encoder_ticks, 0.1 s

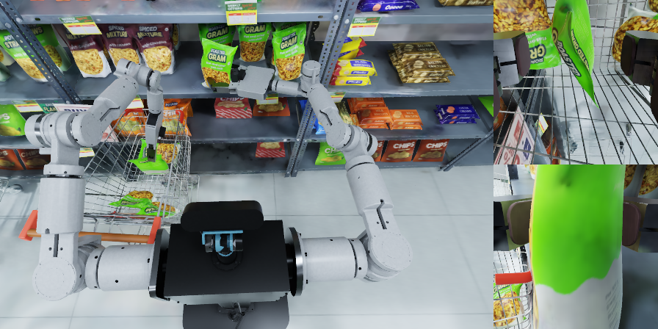R joints -3 91 120 8 -123 -61 81, 837 79 68, 38 91 -13, 92 -39 0, 29. L joints 155 -92 -100 -42 25 -76 -98, 586 361 -154, 2 27 -96, -99 12 1, 96. Camera -146 -30 928, 51 -3 -86, -4 -100 1
2010,3087,3409,2134,644,1349,2967,29,3810,999,908,1568,2331,1187,933,96

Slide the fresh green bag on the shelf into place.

2010,3087,3409,2134,644,1349,2967,32,3810,999,908,1568,2331,1187,933,96
